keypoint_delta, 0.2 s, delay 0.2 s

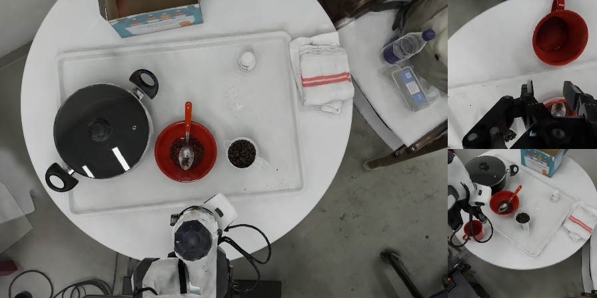R -56 1329 -58, 1 100 7, -99 0 11, 44. Camera 1485, 0 100 8, 100 0 0

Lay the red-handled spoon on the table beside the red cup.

R479496622498497524506497522
